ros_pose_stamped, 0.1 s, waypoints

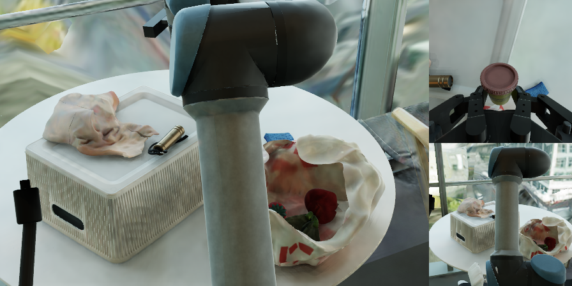R 735 59 226, -2 -13 -99, 78 -62 6, 38. Camera -566 323 939, 82 -19 -55, -23 -97 0
pose: {position: {x: 0.7352, y: 0.0594, z: 0.2261}, orientation: {x: 0.899, y: 0.434, z: -0.037, w: 0.054}}
gripper: {position: 0.0382}

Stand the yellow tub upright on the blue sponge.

pose: {position: {x: 0.7458, y: -0.0223, z: 0.2029}, orientation: {x: 0.861, y: 0.489, z: 0.129, w: -0.047}}
gripper: {position: 0.0000}
